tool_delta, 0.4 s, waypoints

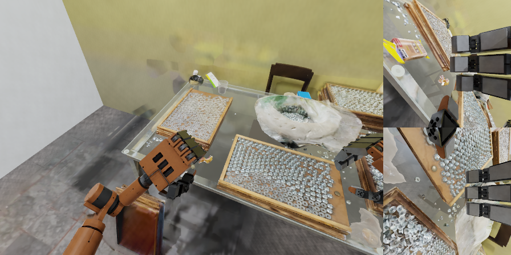R 528 526 327, -5 99 9, -41 6 -91, 57, tips -134 -48 135, -158 -114 132, -134 -143 130, -111 -169 117. L 7 567 418, 25 83 50, 11 -54 83, 17, tips -132 65 124, -122 94 117, -89 111 117, -65 134 105. Base. Camera 649, 0 67 74, 100 0 0

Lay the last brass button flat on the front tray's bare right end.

R500500500500500500499t500500500m500500500 L476532465520466479499t500499501i500500500r500500500 B500500500
